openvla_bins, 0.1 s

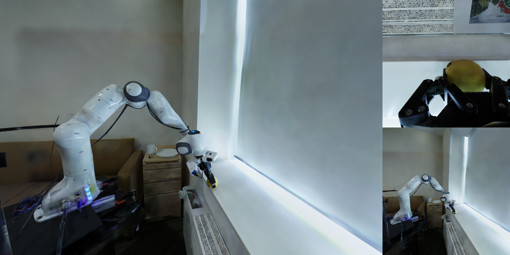R 126 343 752, 33 92 19, -21 -13 97, 64. Camera 835, 0 -99 -13

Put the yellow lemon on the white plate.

119 106 131 128 127 128 67
